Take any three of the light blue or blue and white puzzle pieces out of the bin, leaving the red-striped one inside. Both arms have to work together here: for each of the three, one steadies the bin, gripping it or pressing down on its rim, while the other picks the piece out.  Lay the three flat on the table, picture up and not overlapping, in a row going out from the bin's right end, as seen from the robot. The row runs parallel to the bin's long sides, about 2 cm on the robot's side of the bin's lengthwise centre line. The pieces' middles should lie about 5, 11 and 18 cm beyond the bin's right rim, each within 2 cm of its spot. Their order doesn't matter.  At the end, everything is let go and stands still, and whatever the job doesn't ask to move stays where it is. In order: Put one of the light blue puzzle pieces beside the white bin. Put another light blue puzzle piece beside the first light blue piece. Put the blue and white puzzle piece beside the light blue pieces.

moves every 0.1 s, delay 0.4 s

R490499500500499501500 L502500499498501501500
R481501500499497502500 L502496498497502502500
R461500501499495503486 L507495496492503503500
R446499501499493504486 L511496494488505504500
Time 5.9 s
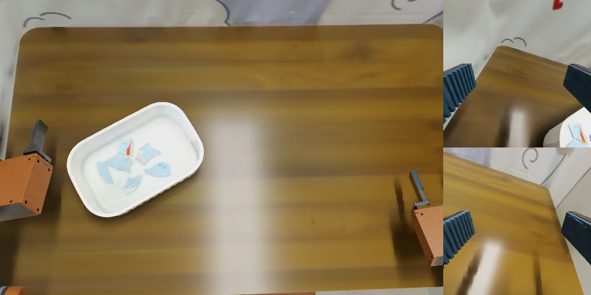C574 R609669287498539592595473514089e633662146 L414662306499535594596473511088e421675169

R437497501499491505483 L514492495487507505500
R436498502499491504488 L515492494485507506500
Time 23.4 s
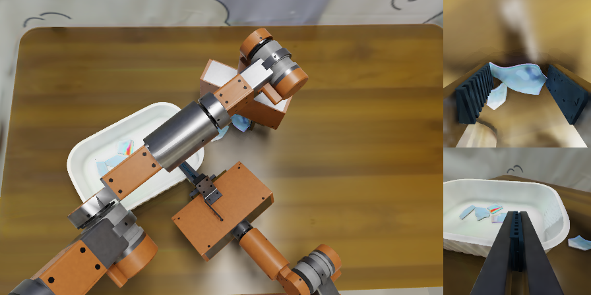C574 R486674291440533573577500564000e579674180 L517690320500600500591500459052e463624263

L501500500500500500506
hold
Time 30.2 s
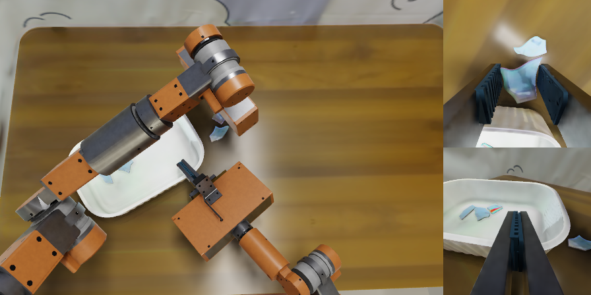C574 R486674291440532573577500564000e579674180 L513676322515598511561500421035e446631266

L525517507501499498500
L513512504
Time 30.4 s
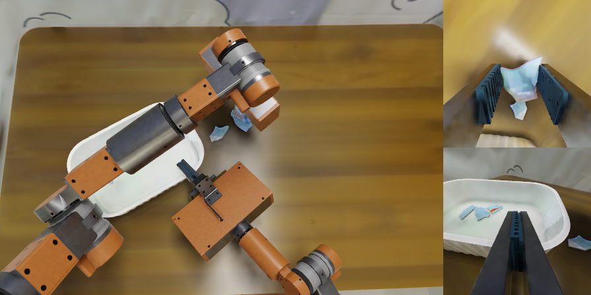C574 R486674291440532573577500564000e579674180 L526683327518597514564499423034e456627265

L504506501
L501502501500500500514
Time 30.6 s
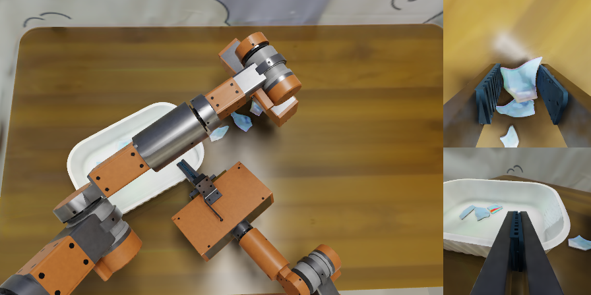C574 R486674291440532573577500564000e579674180 L532686329519597516564499423034e460625265

R500500500 L500500500500500500512
L500500500500500500506
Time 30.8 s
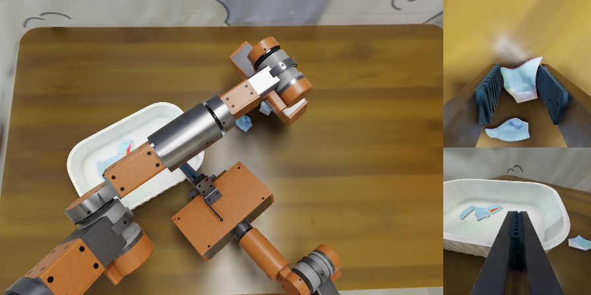C574 R486674291440532573577500564000e579674180 L534689330520597516565499424034e463623264

hold
hold
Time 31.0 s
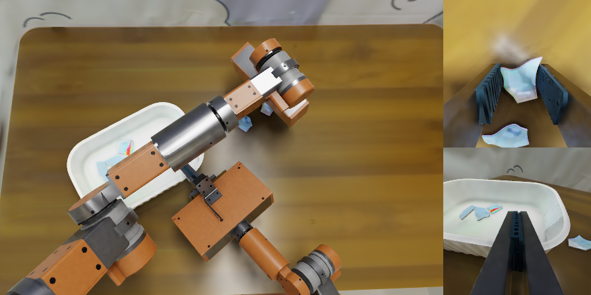C574 R486674291440532573577500564000e579674180 L535690330520597516565499424040e463623264

hold
hold
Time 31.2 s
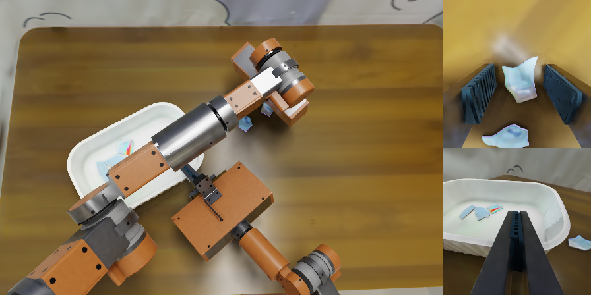C574 R486674291440533573577500564000e579674180 L535689330520597516565499424047e463623264

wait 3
R500498501 L499494499
R499496501 L498487499
R499490501500500500514 L495471496500500500511
R499485501500500500506 L491458493500500500511
R506481493501500500516 L489450492501500500518
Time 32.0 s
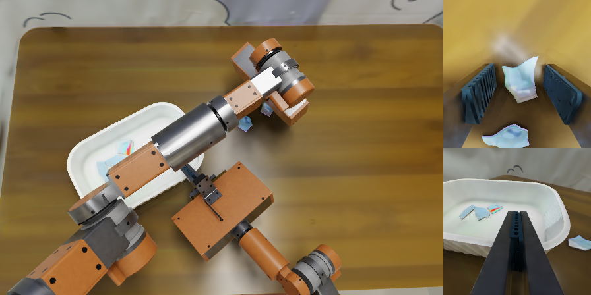C574 R486674291440533573577501564000e579674180 L535689330520597516565499424047e463623264

R513479484501501500514 L486448490501500500513
R520484475500501500538 L490461493501500499510
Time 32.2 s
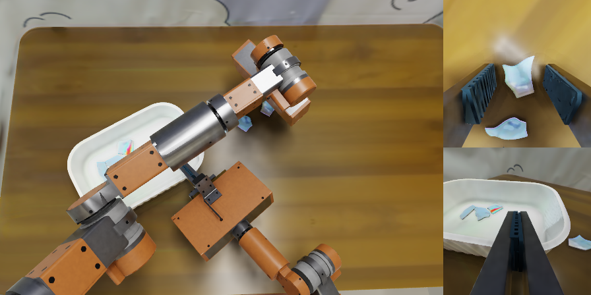C574 R486674291440534572577501564005e578673180 L533683329519597516565500424053e462623265

R523486470500500501529 L494475497500500499505e491491508
R518492477500500500530 L497488498e493492507
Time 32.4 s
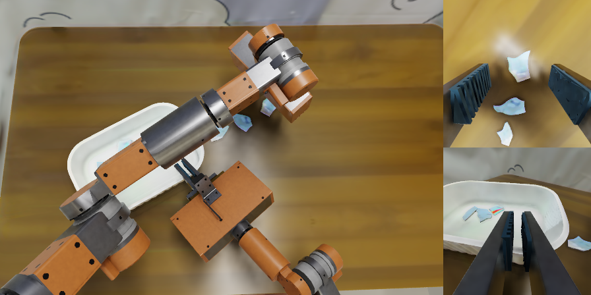C574 R487669290440533572577500564011e577673178 L531673327519597517565500424065e460622266

R512495486500500500517 L498496501
R505497494500500500505
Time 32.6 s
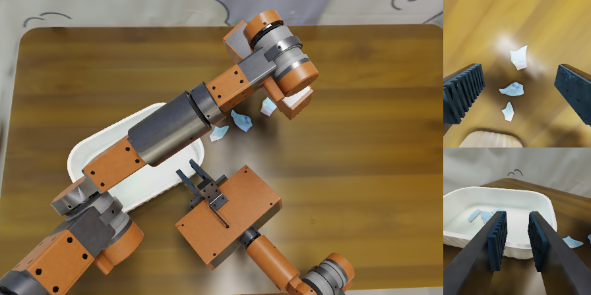C574 R491666285440534573577500563030e579673174 L529663326520596518564501423073e458621268

R501500498
hold
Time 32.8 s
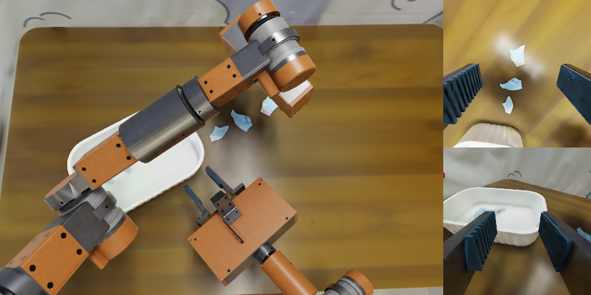C574 R495664280440533573577500563054e582673170 L528660325520597517564500424075e456620269

hold
hold
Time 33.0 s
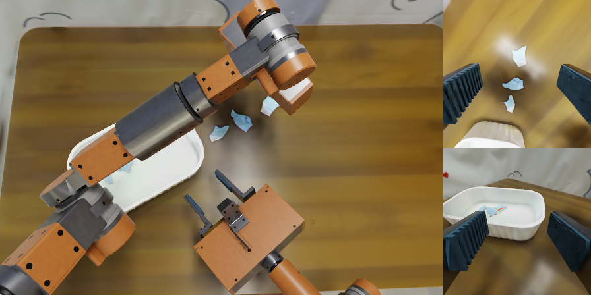C574 R497663278440533573577500563060e583673168 L528660325520596517564500423075e456619269

hold
hold
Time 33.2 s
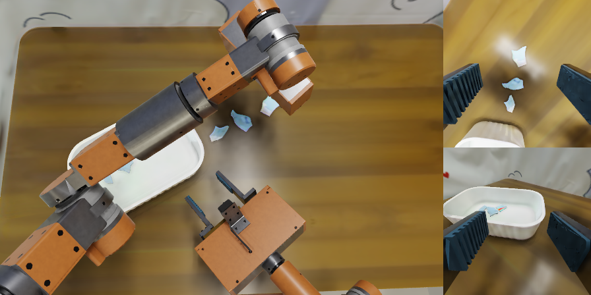C574 R497663278440534573577500563060e583673168 L528660325520596517564500424075e456619269

hold
hold
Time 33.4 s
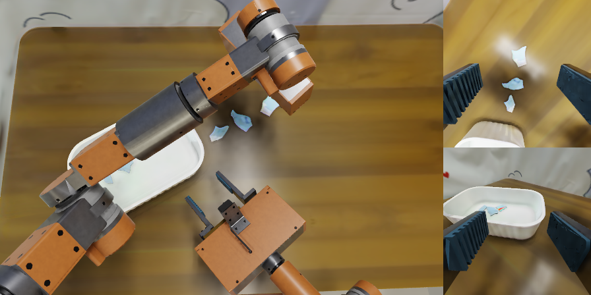C574 R497663278440534573577500563060e583673168 L528660325520596517564500424075e456619269

hold
hold
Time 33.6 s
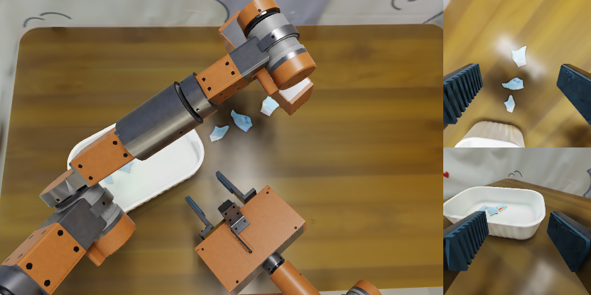C574 R497663278440534573577500563060e583673168 L528660325520596517565500424075e456619269

hold
hold
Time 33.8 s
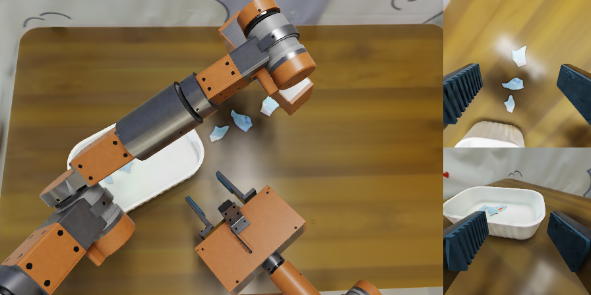C574 R497663278440534573577500563060e583673168 L528660325520596517565500424075e456619269

hold
hold
